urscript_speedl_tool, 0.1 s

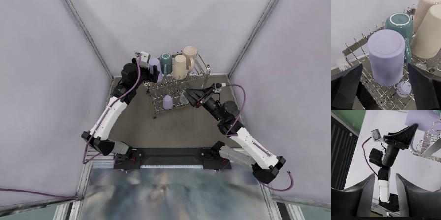R 90 498 373, -66 -28 70, -11 96 27, 41. L -97 529 561, 43 12 90, 90 3 -43, 87. Camera 965, -3 87 49, 100 3 0

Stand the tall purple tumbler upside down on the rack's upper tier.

speedl(in_tool([0.000, 0.000, 0.000, 0.00, 0.00, 0.00]), a=5) # right
rq_move(141) # right
speedl(in_tool([0.055, -0.033, -0.078, -0.01, 0.18, 0.00]), a=5) # left
rq_move(16) # left
